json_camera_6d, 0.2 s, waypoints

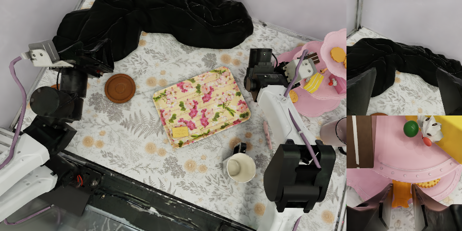R 374 -103 754, 87 -11 49, 25 94 -24, 27. L -205 -180 557, 11 -99 11, 91 6 -41, 86. Camera 765, 0 -21 -98
{"right": {"position": [0.374, -0.103, 0.754], "rotation": [0.430, -0.331, -0.840, 0.254, 0.937, -0.239], "gripper": 0.027}, "left": {"position": [-0.205, -0.180, 0.557], "rotation": [-0.396, -0.140, -0.908, 0.912, 0.055, -0.406], "gripper": 0.086}}

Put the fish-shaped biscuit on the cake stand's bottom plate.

{"right": {"position": [0.373, -0.108, 0.749], "rotation": [0.430, -0.313, -0.847, 0.253, 0.942, -0.220], "gripper": 0.045}, "left": {"position": [-0.205, -0.180, 0.557], "rotation": [-0.396, -0.140, -0.907, 0.912, 0.056, -0.407], "gripper": 0.086}}
